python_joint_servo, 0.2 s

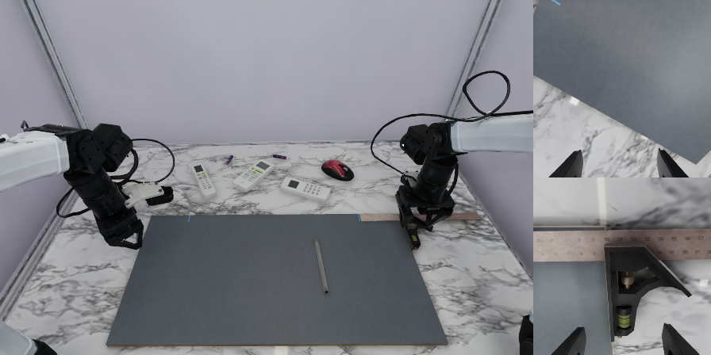R joints 13 110 76 -56 0 14, 338 -325 54, 0 0 -100, -3 -100 0, 58. L joints -15 87 66 -62 7 43, 271 302 123, 9 -14 -99, -86 -51 -1, 55. Camera -186 36 656, 76 -2 -65, -3 -100 -1
right.servo_j([0.227, 1.912, 1.324, -0.986, -0.001, 0.248])
right.gripper.move(0.058)
left.servo_j([-0.268, 1.523, 1.152, -1.081, 0.117, 0.753])
left.gripper.move(0.055)

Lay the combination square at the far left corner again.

right.servo_j([0.227, 1.931, 1.272, -0.916, 0.001, 0.247])
left.gripper.move(0.056)
